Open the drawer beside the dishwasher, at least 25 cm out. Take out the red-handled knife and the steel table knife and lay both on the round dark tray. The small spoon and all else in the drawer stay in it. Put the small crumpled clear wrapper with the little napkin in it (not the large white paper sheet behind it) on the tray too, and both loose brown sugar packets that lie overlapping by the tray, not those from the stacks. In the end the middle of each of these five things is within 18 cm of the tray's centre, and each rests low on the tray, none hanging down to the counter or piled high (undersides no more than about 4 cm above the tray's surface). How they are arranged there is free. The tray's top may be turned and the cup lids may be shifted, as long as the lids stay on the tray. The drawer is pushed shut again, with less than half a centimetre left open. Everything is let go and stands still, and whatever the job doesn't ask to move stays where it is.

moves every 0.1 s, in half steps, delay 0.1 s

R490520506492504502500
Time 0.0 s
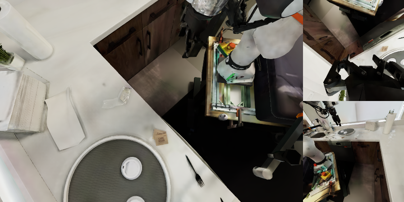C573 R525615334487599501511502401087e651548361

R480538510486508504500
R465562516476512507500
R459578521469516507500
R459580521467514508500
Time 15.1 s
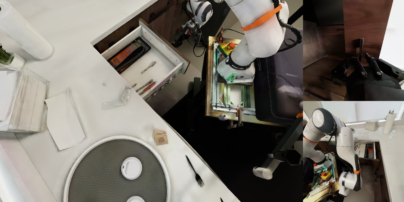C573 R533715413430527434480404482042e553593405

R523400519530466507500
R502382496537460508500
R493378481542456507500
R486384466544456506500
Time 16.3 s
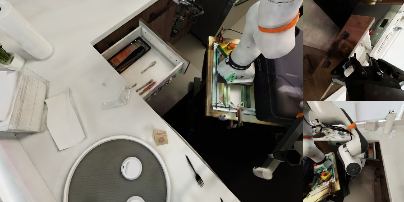C573 R527685406467564431507429430042e572555374

R464476430523472507500
R464480433526470508500
R472480447520476506500
R463480436522472505500
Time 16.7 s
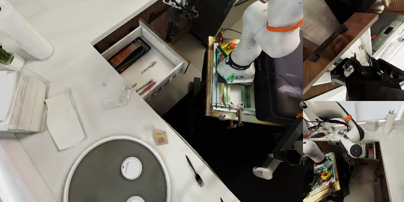C573 R520684397475574437519440422042e582549369

R458482432526470505500
R468486444522474505500
R460488435524472504500
R457492430526468505500
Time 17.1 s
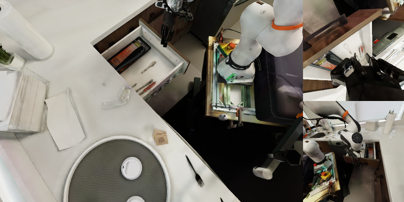C573 R514683389482581444529450418042e589546369

R468494444521474504500
R462500439524470504500
R460504438528468504500
R468504452523474503500
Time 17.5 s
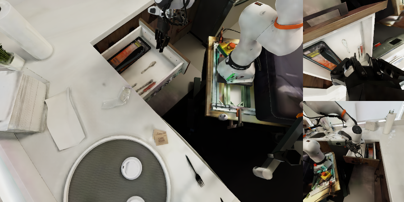C573 R508683380487587453541461417042e591545367

R461508444526470500515
R453512442529468501515
R461512458526472500512
R456522454531470500513
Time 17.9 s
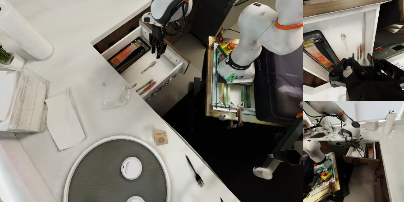C573 R502684371491592462552472419055e590545363

R450530453535468500510
R459526464529472498510
R457530461531472497515
R458530465531472497510
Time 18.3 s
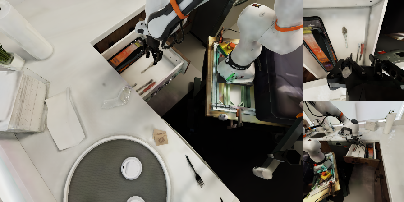C573 R496687363494596474563483424069e586547356

R457528468529472498508
R467522476523478500500
R470522481521482499508
R474518485520484497508
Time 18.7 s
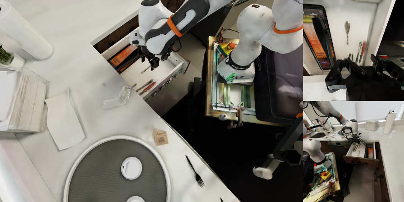C573 R491690358495598483569491429078e582550349

R476516487518484498506
R477514486516484500500
R479512485515486498500
R482512490513488499500
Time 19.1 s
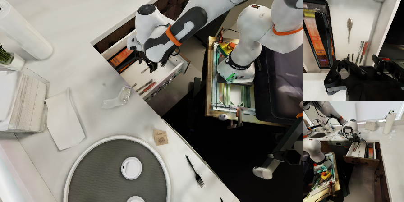C573 R489692356496599489573495432085e580552345

R482510490513488499500
R484510489513488499500
R484510489513488499500
R488508491511490498500
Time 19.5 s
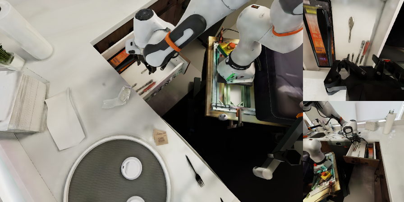C573 R487693354496600492575498434085e579553343

R490506495508492498500
R492504498506494499500
R495504499506494499500
R496502500506494499500
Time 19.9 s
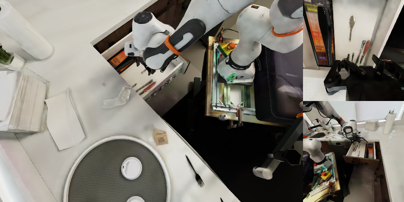C573 R486693353496600494576499435085e578554341

R496502500506494499500
R496502498503496498500
hold
hold
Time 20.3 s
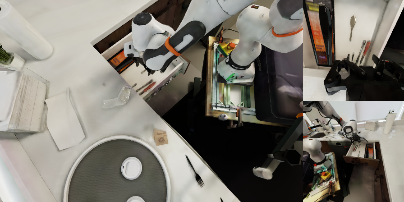C573 R485693353496600496578500437085e578554340

hold
hold
R504498502
R503498501
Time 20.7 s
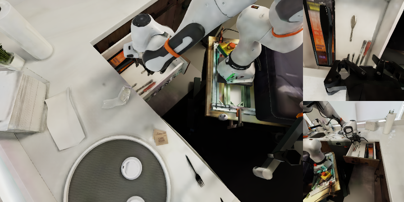C573 R485694353496600496578501437085e577555340

hold
hold
hold
hold
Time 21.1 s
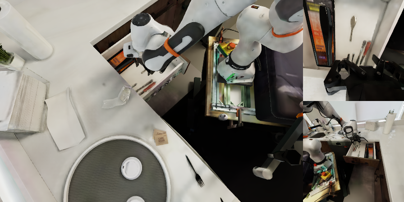C573 R485694353497600496578500437085e577555340

R503506493497500495494
R506512487491502489494
R508522479483504480480
R507532473476506472485
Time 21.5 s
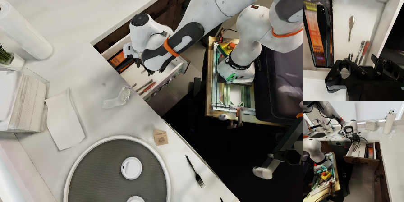C573 R487694352501600494577495437078e576555340

R504542465470508467470
R500550462467508466481
R498556459466506464466
R500558458464506464474
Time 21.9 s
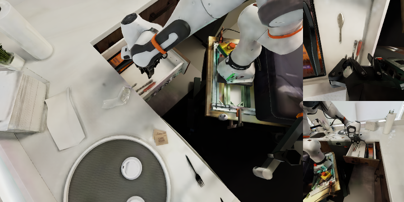C573 R491698347520595479570470435046e568561340

R498560454464506464467
R498560454464506464477
R497562453466506467473
R497566453465506470483
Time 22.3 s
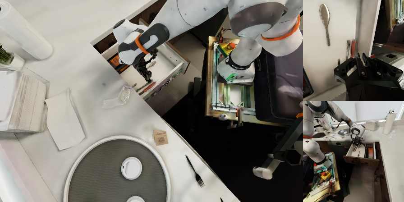C573 R493705341538585463558447438013e557571342

R498568454474504481486
R497564460482502490493
R497556464489500497500
R496540467491500501500
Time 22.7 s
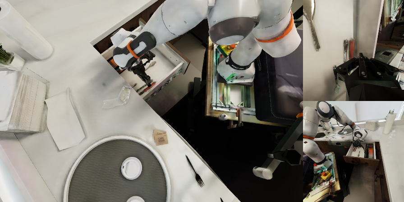C573 R495714336546577456551437442000e550579343

R493532474490500504500
R491528482491502505500
R490524487493502507500
R491526489493502507500
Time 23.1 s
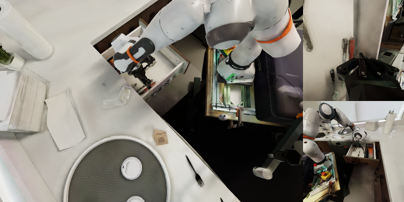C573 R496716334547577456551436443000e549582342

R489530490494502506500
R488528491494502506500
R488532491494502506500
R488534491494502509500
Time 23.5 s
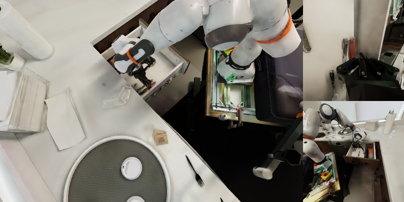C573 R496718334547576456551435443000e548583342

R486530492494504509500
R487526494494502509500
R487520494495502508500
R486516492495502508500
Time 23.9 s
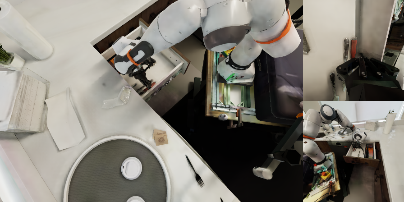C573 R496720334547576456551435443000e548584342

R486516492495502508500
R487516494495502508500
R490514495494502506500
R495510499495502503500
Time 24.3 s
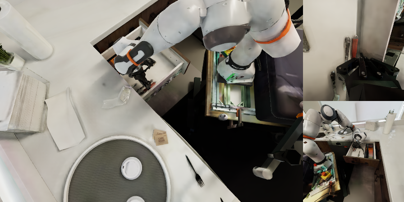C573 R495721333546577455552436443000e547585342

R497506499
hold
hold
hold
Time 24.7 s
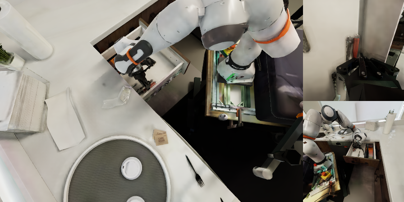C573 R495722333544576453552435444000e547585343

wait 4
R496498505
R490498511
R486498516
R482500520
R484500524
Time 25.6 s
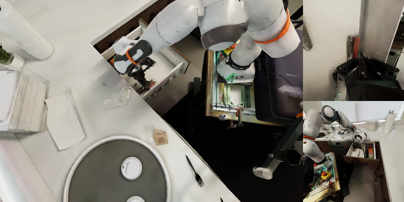C573 R493722333544577453553436444000e546586343

R485498526
R487498524
R489496523
R495494519
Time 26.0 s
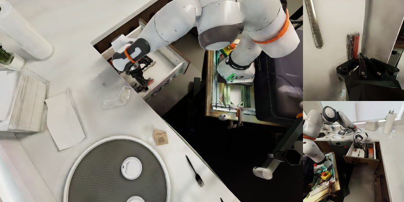C573 R489723336542577452553437443000e545587345

R501494513
R506494510501496495500
R508494509501496495500
R511472507501496495500
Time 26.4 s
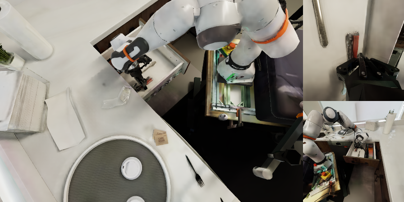C573 R489723337542577452553436444000e545588346

R513450502
R506438506509498506514
R502432511515496517512
R503436517524496528526
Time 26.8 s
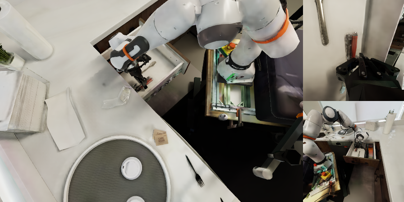C573 R488718338542579455556438445012e547585345

R507446519530494533517
R513454520532492537532
R515458521533492538524
R516460526532492541531
